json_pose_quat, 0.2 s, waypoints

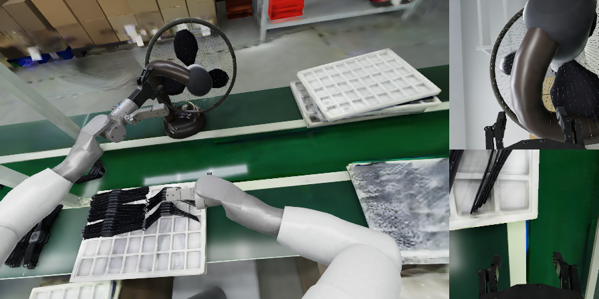R 390 -102 94, 44 16 -88, 89 3 45, 72. L 738 52 345, 88 -48 0, 0 0 -100, 72. Camera 121 -220 761, 54 7 -84, -6 -99 -13
{"right": {"position": [0.390, -0.102, 0.094], "rotation": [0.111, 0.663, 0.709, 0.213], "gripper": 0.072}, "left": {"position": [0.738, 0.052, 0.345], "rotation": [0.363, -0.360, 0.608, -0.607], "gripper": 0.072}}

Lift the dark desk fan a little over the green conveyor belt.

{"left": {"position": [0.760, 0.039, 0.344], "rotation": [0.364, -0.361, 0.607, -0.607]}}
